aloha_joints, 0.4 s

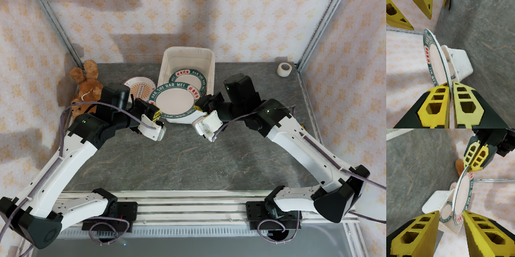R joints 39 73 76 -42 -19 -95, 251 -30 310, 36 72 -60, 43 44 79, 40. L joints -26 62 66 -42 16 95, 259 109 296, 52 -61 -60, -51 35 -79, 5. Camera -170 -5 946, 50 0 -87, -1 -100 0
[-0.452, 1.084, 1.151, -0.733, 0.284, 1.657, 0.05, 0.674, 1.274, 1.325, -0.731, -0.323, -1.652, 0.42]

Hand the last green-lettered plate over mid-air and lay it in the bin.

[-0.452, 1.084, 1.151, -0.733, 0.284, 1.657, 0.00, 0.697, 1.318, 1.275, -0.617, -0.275, -1.635, 0.42]
